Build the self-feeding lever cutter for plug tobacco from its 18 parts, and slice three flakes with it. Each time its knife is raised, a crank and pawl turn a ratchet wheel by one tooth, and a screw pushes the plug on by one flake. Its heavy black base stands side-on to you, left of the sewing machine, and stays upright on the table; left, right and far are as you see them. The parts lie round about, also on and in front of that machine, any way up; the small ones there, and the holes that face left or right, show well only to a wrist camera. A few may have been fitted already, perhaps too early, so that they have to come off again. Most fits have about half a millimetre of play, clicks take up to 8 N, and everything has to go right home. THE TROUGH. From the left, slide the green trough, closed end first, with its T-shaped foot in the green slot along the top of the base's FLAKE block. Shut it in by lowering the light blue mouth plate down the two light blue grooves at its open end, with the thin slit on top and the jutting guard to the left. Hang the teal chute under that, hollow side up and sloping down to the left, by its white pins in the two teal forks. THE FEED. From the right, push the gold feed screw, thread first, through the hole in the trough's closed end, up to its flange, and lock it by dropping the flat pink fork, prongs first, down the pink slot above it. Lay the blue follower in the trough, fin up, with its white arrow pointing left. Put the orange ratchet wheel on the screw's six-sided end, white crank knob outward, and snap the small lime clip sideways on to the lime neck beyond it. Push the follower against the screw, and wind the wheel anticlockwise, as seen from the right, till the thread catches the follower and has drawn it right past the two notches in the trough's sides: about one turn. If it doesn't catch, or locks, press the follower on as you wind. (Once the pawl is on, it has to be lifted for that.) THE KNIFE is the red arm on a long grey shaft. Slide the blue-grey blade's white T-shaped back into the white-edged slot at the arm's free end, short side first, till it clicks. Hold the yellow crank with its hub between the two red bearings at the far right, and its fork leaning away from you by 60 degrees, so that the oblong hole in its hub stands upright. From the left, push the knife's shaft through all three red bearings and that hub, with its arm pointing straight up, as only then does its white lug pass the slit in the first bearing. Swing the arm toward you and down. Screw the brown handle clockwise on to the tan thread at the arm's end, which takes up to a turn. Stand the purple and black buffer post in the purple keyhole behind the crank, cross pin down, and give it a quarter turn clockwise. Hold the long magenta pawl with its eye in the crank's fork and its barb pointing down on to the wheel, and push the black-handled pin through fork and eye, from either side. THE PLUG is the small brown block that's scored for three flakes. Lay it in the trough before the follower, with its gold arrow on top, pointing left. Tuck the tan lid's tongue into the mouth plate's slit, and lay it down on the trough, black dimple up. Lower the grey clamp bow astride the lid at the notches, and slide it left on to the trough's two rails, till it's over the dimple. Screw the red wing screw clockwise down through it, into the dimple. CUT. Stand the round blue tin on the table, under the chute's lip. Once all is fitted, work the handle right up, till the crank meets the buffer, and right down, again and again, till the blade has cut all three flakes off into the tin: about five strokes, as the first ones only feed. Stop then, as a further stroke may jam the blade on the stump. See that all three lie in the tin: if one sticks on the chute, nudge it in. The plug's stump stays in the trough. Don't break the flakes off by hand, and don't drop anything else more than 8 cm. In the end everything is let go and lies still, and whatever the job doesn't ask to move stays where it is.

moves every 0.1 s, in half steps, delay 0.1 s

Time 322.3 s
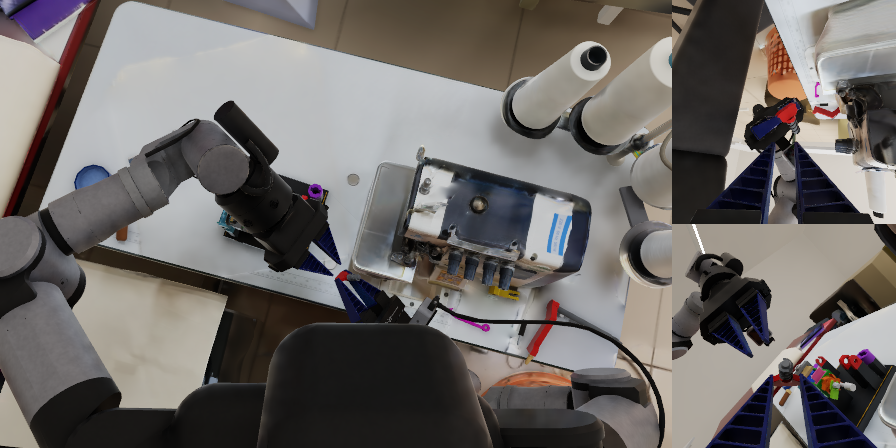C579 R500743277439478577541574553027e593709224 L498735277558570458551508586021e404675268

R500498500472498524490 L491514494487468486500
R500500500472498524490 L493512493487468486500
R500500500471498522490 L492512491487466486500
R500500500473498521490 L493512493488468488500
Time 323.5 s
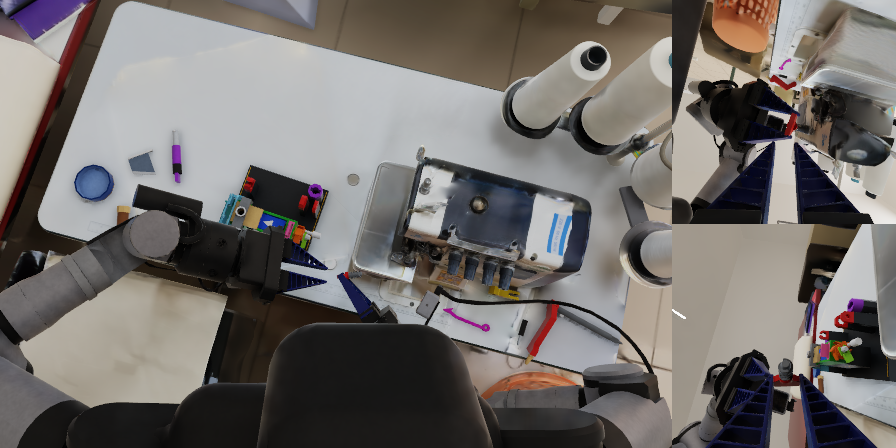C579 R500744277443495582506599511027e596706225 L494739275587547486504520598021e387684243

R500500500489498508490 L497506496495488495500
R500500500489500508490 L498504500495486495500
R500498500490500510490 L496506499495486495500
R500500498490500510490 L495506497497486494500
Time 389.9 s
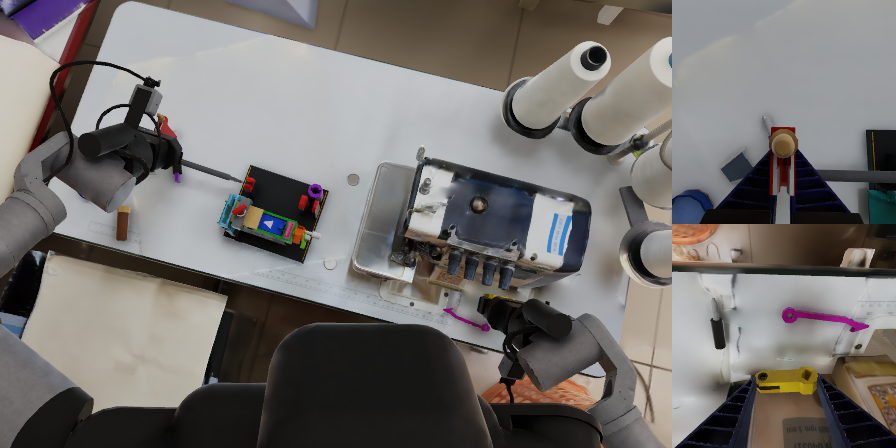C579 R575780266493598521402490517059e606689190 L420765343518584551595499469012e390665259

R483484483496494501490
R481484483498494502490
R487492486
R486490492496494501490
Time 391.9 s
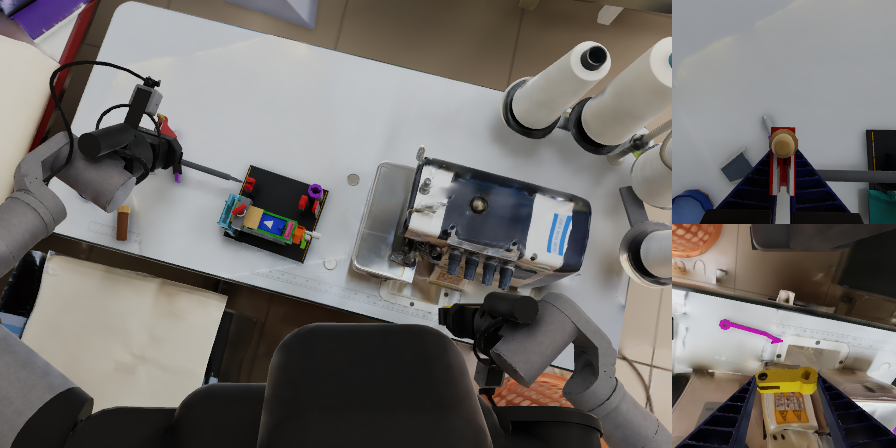C579 R553766261485599506401485498059e607694202 L420765343518584551595499469012e390665259

R476488502498492500490e487522517
R472486503498492502490e487520519
R472484505498492502490
R474486505498492502490
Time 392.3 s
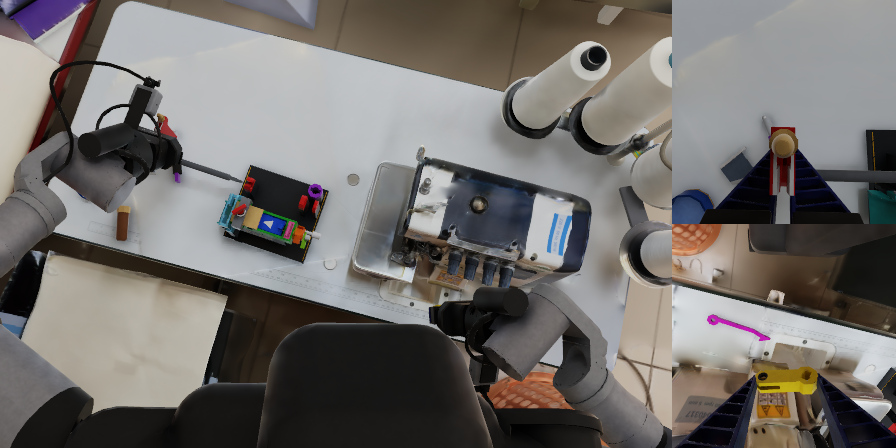C579 R548763261484599503402484493059e605697207 L420765343518584551595499469012e390665259

R472486503498492502490
R474486503498492500490
R478488504498494500490
R479488506500492502490
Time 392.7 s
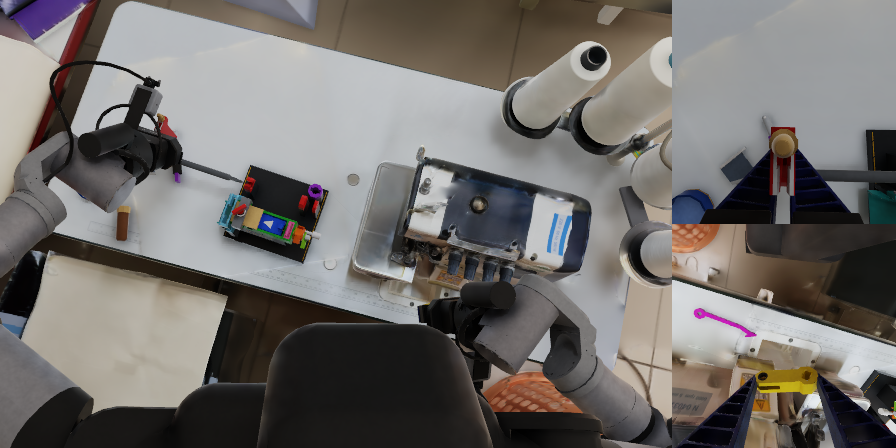C579 R543761262483598501402483488059e604700212 L420765343518584551595499469012e390665259

R477486506500492502490e503498536
R475486507500490500490e504496544
R477486508502490500490
R477486508502490500490
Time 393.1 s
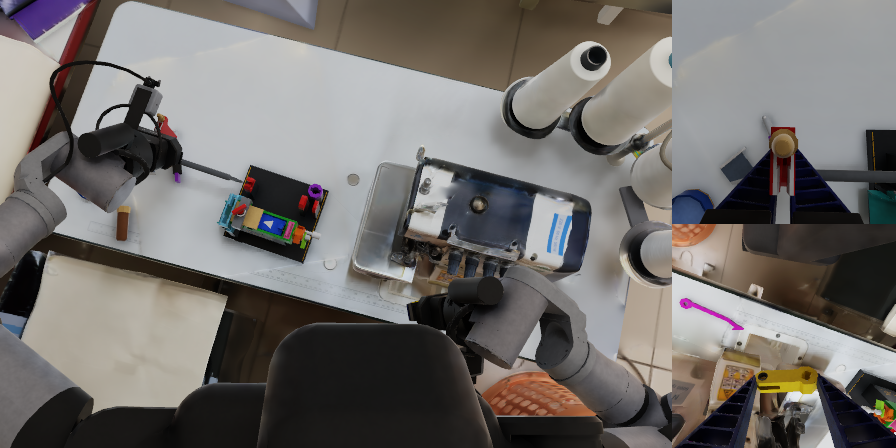C579 R538758263482598501403482482059e603701220 L420765343518584551595499469012e390665259

R475486507500490500490
R475486509500490502490
R481490508502494502490e503492536
R481490510504492499490e503488538
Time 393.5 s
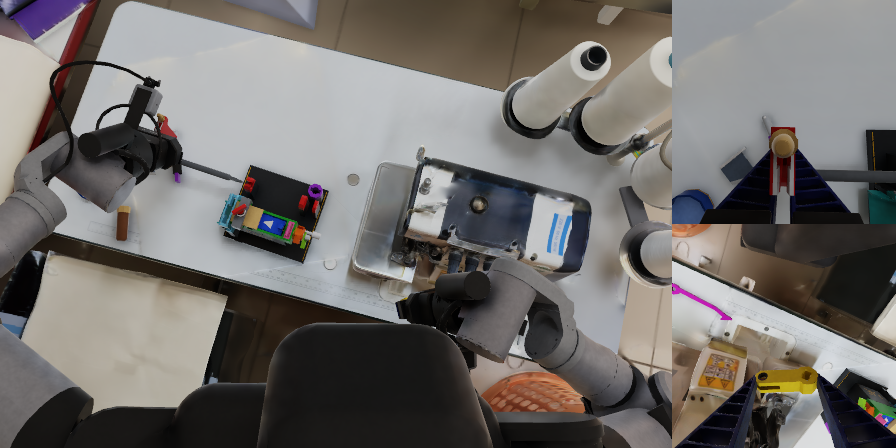C579 R533755265481598500405481477059e600702226 L420765343518584551595499469012e390665259

R480488512504490499490
R478486514504490499490
R478488514504490499490
R478488512506488501490
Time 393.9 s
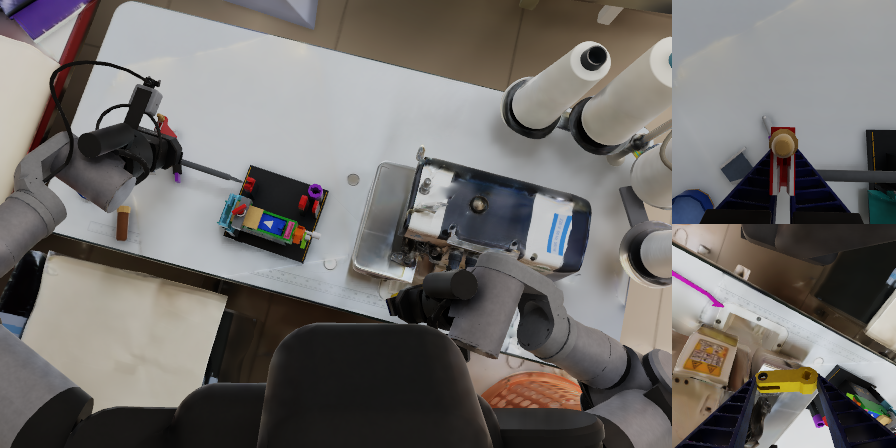C579 R529753267481598502406482470059e600701232 L420765343518584551595499469012e390665259

R478488512506488501490e497488537
R480490512504490499490e499484541
R483490515506490499490
R481490516506490499490
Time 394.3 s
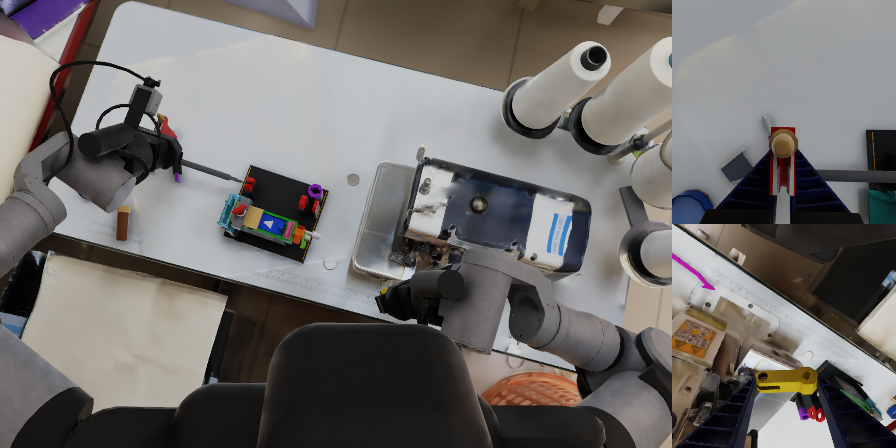C579 R524750270480598504409483461059e598700240 L420765343518584551595499469012e390665259

R479490516508490499490
R479490518508490499490
R479490516506490499490e491484540
R479490518506490499490e492480542
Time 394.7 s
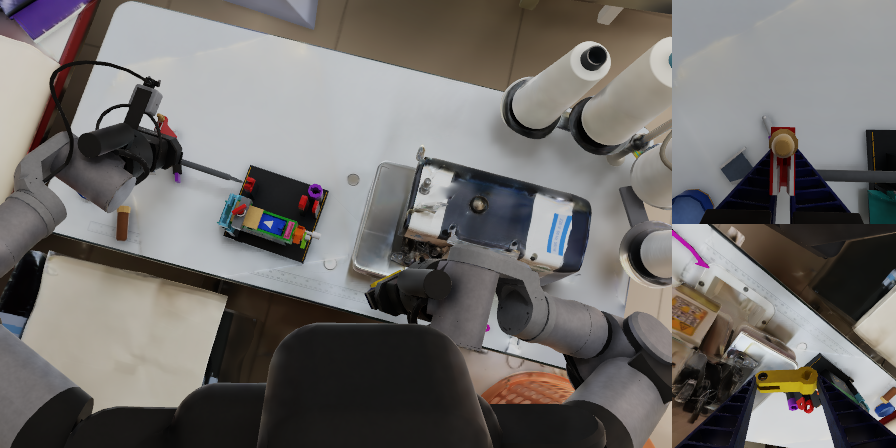C579 R519748273480598507412485454059e595700245 L420765343518584551595499469012e390665259

R488492512506492497490
R488494512506492497490
R483494515507492497490
R479494520507490497490
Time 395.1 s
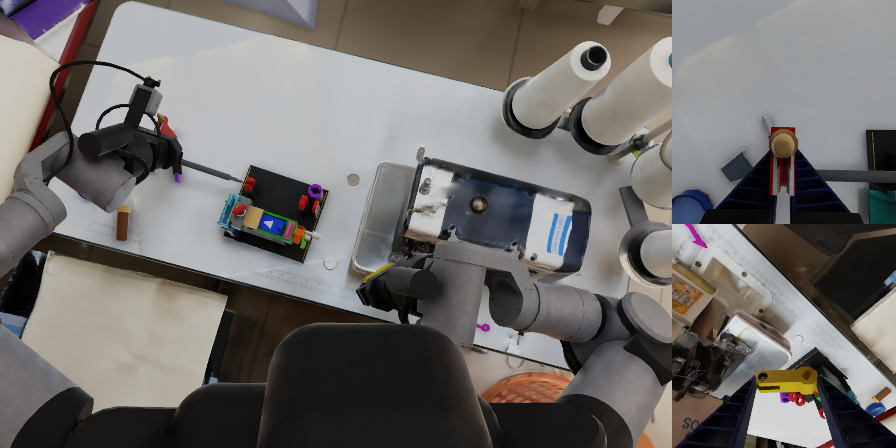C579 R516746276481598511415489449059e592697251 L420765343518584551595499469012e390665259

R479494518507490497490e486484535
R481494520507490497490e489480537
R481494520507490497490
R482496522507490497490
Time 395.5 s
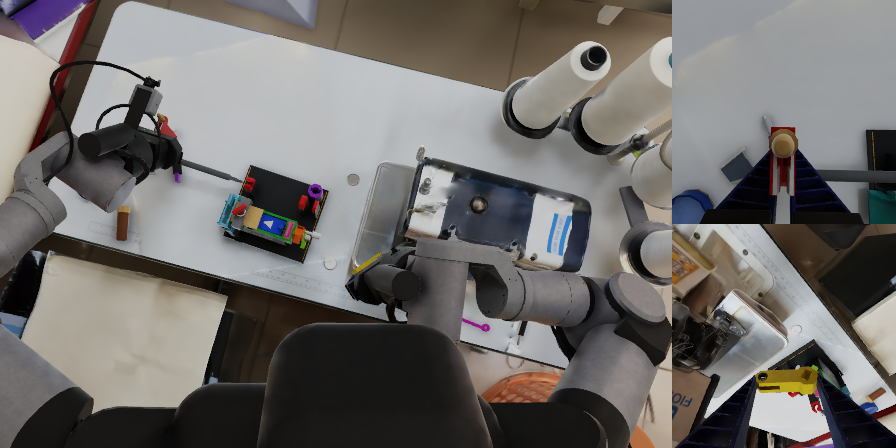C579 R512745280482597514419494442059e588696257 L420765343518584551595499469012e390665259

R482500522507490495490
R482502524507490495490
R482502524507490495490e483480532
R482502524509492494490e484476534
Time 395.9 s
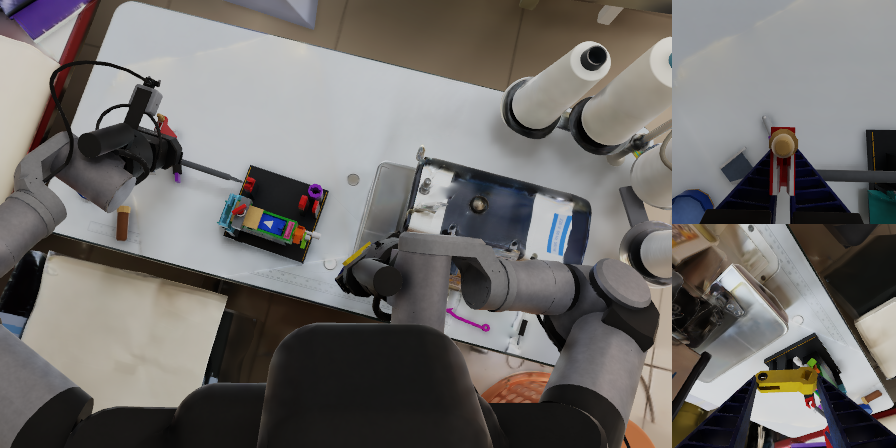C579 R507745284484597518423499436059e584694262 L420765343518584551595499469012e390665259

R486502523509492494490
R484504523507490495490
R482506524507490493490
R482506524507492493490
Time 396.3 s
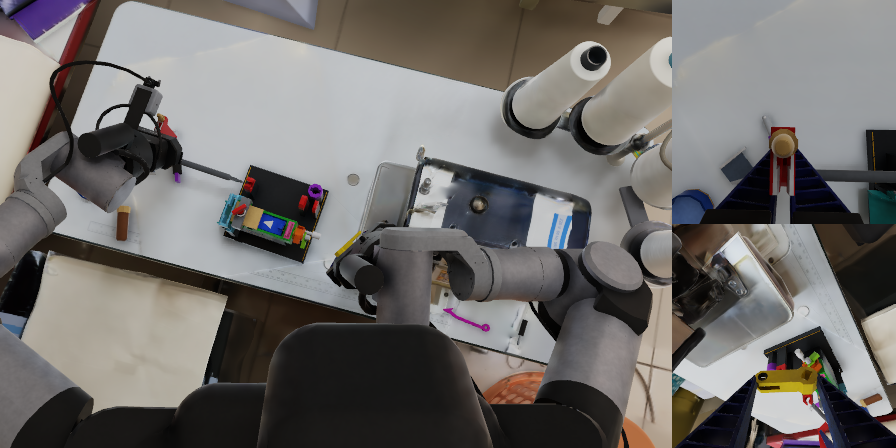C579 R504746289487597523427506431059e581691267 L420765343518584551595499469012e390665259

R484506523507492493490e480478526
R486506525507490493490e483474528
R486506525507490493490
R486508523507492493490
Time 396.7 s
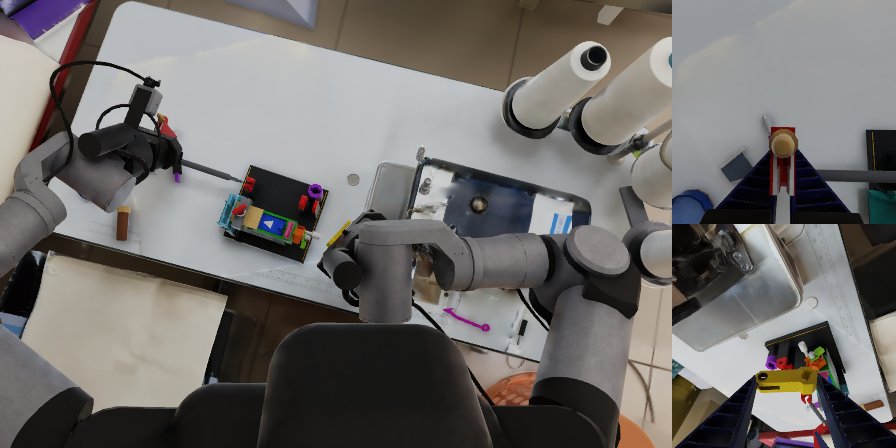C579 R501747293490596526433513427059e576688271 L420765343518584551595499469012e390665259

R484508523507492495490
R484508523507490493490
R484508523507490493490e478476522
R482508524509490492490e478472522
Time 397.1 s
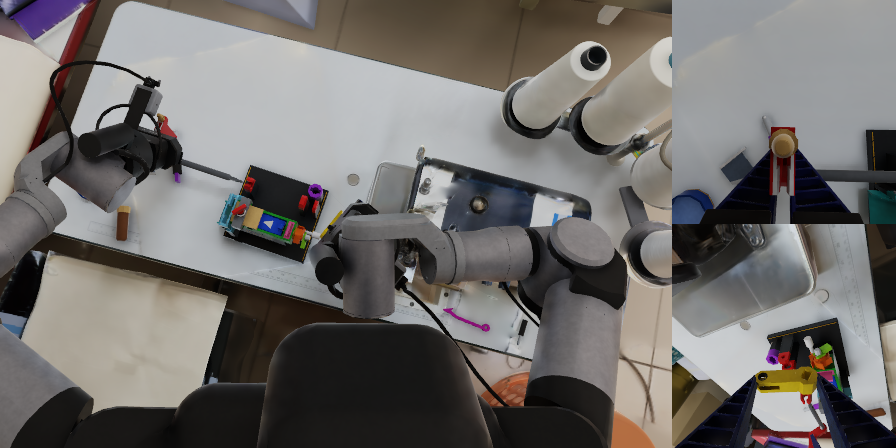C579 R497749298492595530438519424059e571687274 L420765343518584551595499469012e390665259

R490506520507492493490
R487506519507492495490
R486508523507492493490
R484510523507490493490
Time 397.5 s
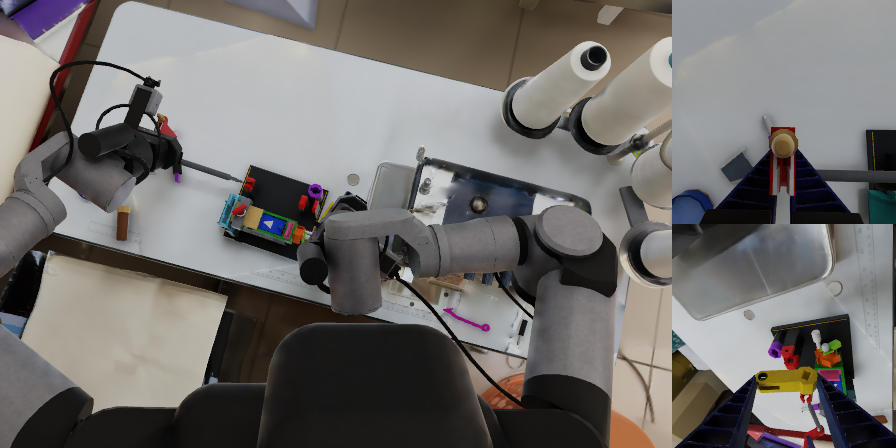C579 R494750302495594534444526421059e567684277 L420765343518584551595499469012e390665259

R484510525509490492490
R484510523509490492490e474484513
R488506514505494495490e482484512
R493506516505494495490
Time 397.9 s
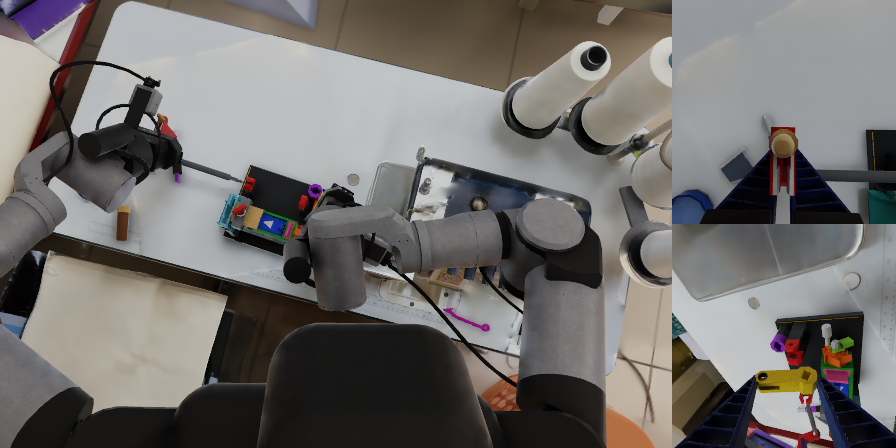C579 R491752306497592539451533419059e563682278 L420765343518584551595499469012e390665259

R491512518507492495490
R491512520509490494490
R493510518507492495490
R493508516505492495490
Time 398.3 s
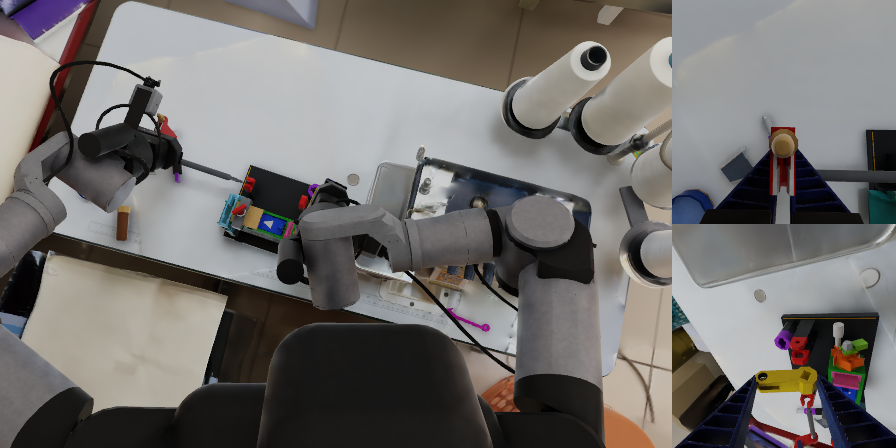C579 R489754309498590543457538418059e560682279 L420765343518584551595499469012e390665259

R493508516505494495490
R494508513506494497490
R496508511506494497490
R500508510504494497490
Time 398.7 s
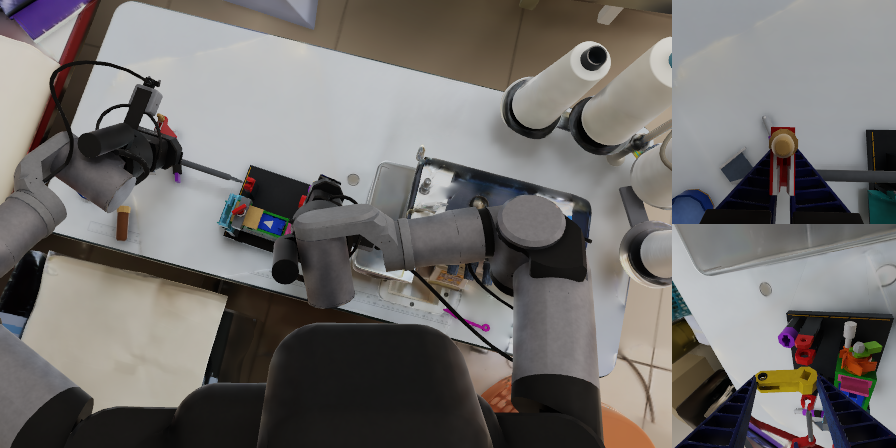C579 R488756312498588547462543418059e558682279 L420765343518584551595499469012e390665259

R499508508504494499490
R502506510504496499490
R503508507504496497490
R503508507
